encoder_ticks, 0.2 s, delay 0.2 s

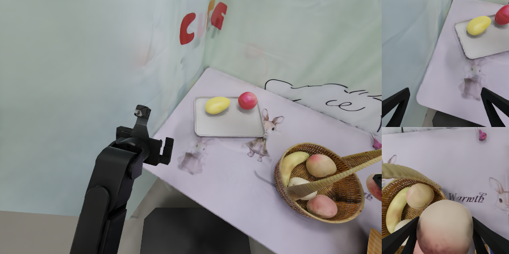R joints 58 56 -24 -115 -81 -29 22, 308 -506 182, 55 -15 -83, -47 -87 -15, 69. L joints -14 -4 -10 125 2 -4 -65, 433 133 210, 69 -18 -71, -25 -97 0, 99. Torso joints 13. Base. Camera 218 24 648, 50 0 -87, 0 -100 0
2712,2685,1779,742,1122,1723,2293,69,1889,2008,1936,3466,2073,2005,1306,99,13,0,0,2048

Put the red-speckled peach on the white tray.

2603,2741,1682,810,970,1615,2440,53,1889,2008,1936,3466,2073,2005,1306,99,13,0,0,2047
